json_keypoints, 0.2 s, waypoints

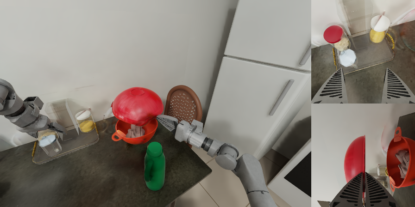R 563 4 267, 61 79 8, 5 6 -100, 3. L 506 556 206, 39 15 -91, 25 -97 -5, 117. Base. Camera 48 24 679, 85 0 -53, 0 -100 0
{"right": {"points": [489.9, -90.5, 257.8, 562.7, 3.3, 278.7, 563.8, 4.7, 256.0]}, "left": {"points": [459.2, 537.7, 315.0, 523.3, 489.8, 202.4, 489.1, 622.2, 209.9]}, "base": [0.0, 0.0, 0.000]}

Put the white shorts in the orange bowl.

{"right": {"points": [505.5, -84.1, 215.7, 577.9, 10.3, 234.0, 578.7, 11.4, 214.0]}, "left": {"points": [459.2, 537.7, 315.0, 523.5, 489.2, 202.3, 489.0, 622.9, 209.9]}}
